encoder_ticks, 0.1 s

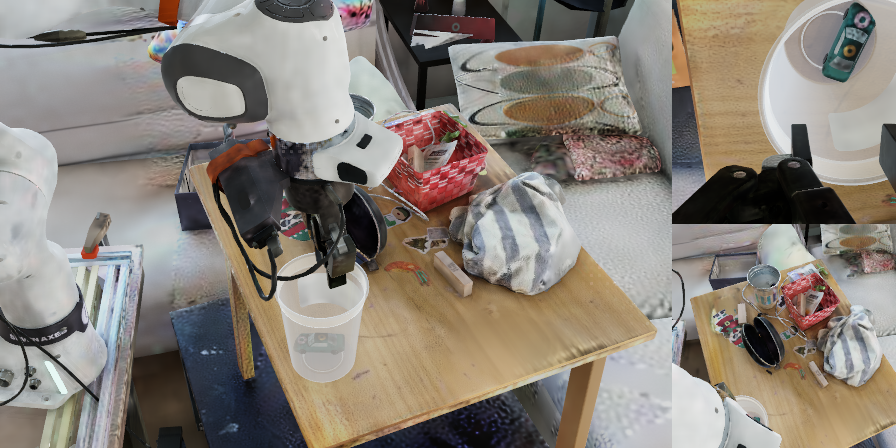R joints -2 -21 -21 -126 -5 110 -35, 422 -199 182, 8 3 -100, -25 97 1, 39. Camera 376 -894 867, 6 74 -66, 100 -9 -1
2023,1804,1803,616,1988,3302,1652,39

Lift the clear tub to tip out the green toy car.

2024,1736,1743,535,2073,3404,1569,40
